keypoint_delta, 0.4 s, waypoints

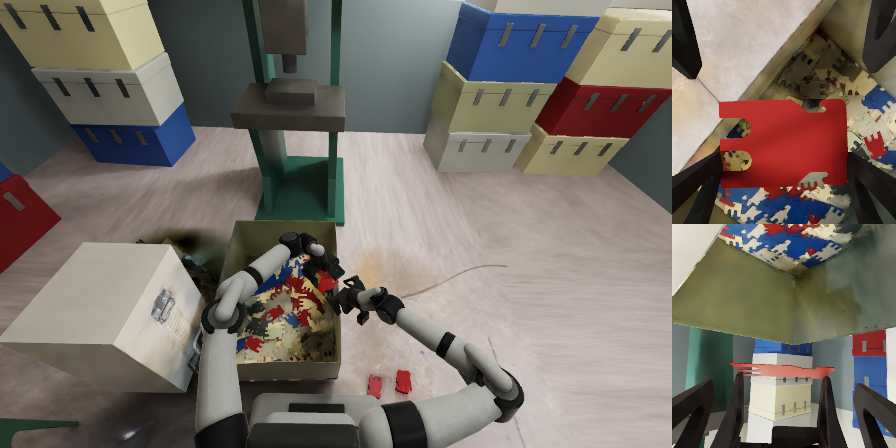R 30 837 481, -57 58 58, -70 2 -71, 88. L -17 839 530, 19 96 -20, -72 0 -69, 78. Camera 1349, 2 72 69, 100 -3 0

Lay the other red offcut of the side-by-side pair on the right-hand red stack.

R501500500503501504497501498 L505495494510500508491499493
